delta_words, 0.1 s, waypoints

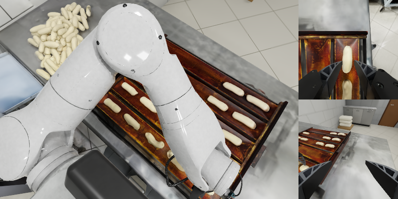R 402 544 -154, 27 59 76, 94 -1 -33, 89. L 187 667 -35, 20 96 -19, -66 -1 -75, 42. Camera 787, 0 92 39, 100 0 0

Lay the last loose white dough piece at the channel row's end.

L up 50 away 5 tipaway 1 ccw 1 open 24
